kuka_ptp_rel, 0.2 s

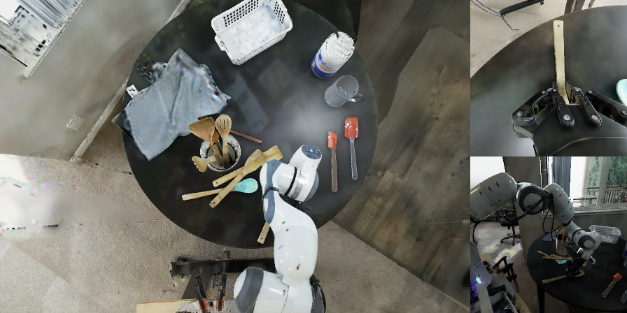R joints -29 62 5 -82 -4 110 4, 479 -224 18, -51 25 -82, 44 90 0, 23. Camera 578 -54 1390, 7 -1 -100, -5 -100 0

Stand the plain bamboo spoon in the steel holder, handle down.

PTP_REL {A1 -0.17, A2 -3.20, A3 0.08, A4 -1.91, A5 0.15, A6 -1.23, A7 -0.08}
GRIP(0.1)
